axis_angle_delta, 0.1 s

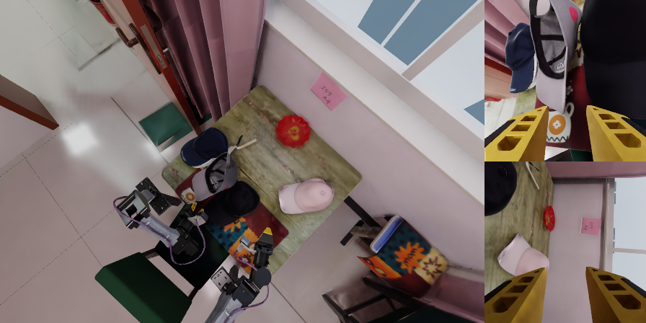R 310 -210 269, 83 53 -20, 17 10 98, 41. L 150 81 100, 82 29 -49, 0 -85 -52, 40. Camera 275 -113 1256, 16 18 -97, 73 -68 -1

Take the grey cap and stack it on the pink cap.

right gripper: 4.2
left position: -0.1 0.0 -0.1; rotation: -0.97 0.01 0.22 0.5; gripper: 4.0
